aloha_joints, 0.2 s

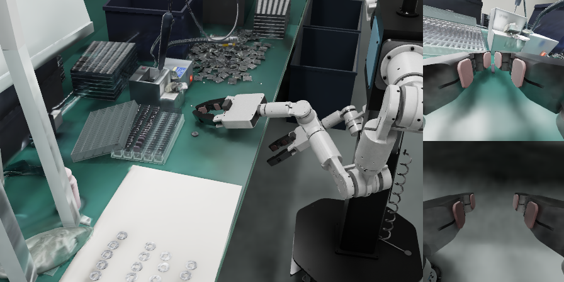R joints 77 -105 105 58 -59 8 -144, 410 -438 -418, 74 0 -67, 0 -100 0, 101. L joints -92 -105 154 -86 63 54 -74, 697 -47 43, 91 -27 -32, -23 -96 18, 21. Torso joints 189. Base. Camera 305 1677 1165, 15 -80 -58, -98 -19 0
[-1.613, -1.841, 2.682, -1.494, 1.097, 0.948, -1.294, 0.21, 1.351, -1.828, 1.837, 1.004, -1.030, 0.132, -2.509, 1.00, 0.189, 0.000, 0.000, 0.000]

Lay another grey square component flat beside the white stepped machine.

[-1.611, -1.841, 2.680, -1.495, 1.097, 0.947, -1.294, 0.21, 1.351, -1.828, 1.837, 1.004, -1.030, 0.132, -2.509, 1.00, 0.189, 0.000, 0.000, 0.000]
